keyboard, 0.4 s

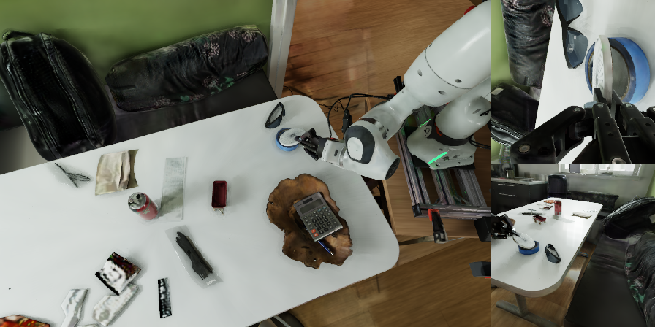R 196 806 509, -59 53 61, 37 85 -38, 9. Camera 878, 0 89 45, 100 0 0

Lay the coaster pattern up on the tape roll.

> d5 f13 s5 z20
